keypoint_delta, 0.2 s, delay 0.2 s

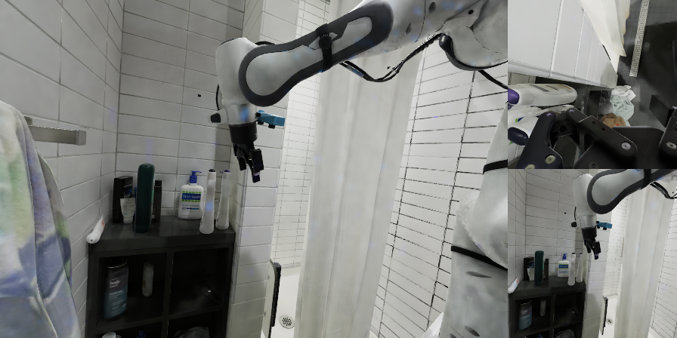R -7 63 575, 21 89 40, 48 26 -84, 88. Camera 583, 1 7 100, 99 -10 0

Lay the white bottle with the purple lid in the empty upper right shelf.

R441483522482509486530477543
